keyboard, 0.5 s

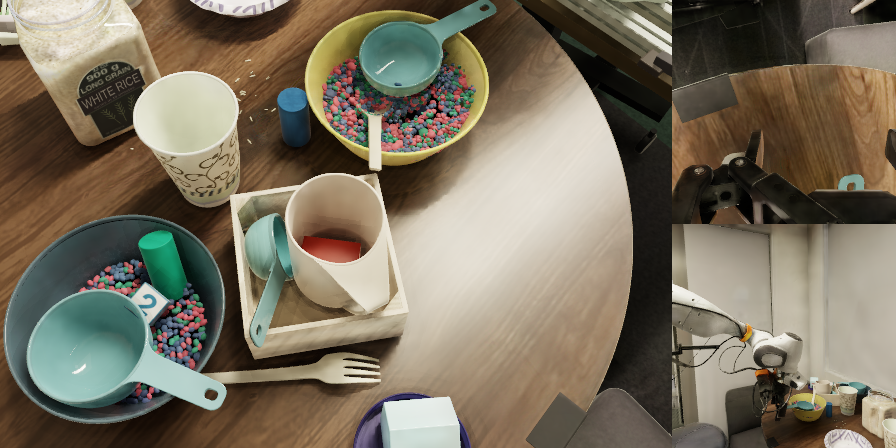R 171 485 537, 29 95 -13, 50 -27 -82, 88. Camera 553, 0 89 46, 100 1 0

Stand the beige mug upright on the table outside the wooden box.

> a12 r81 s18 i1 e2 j6 x12
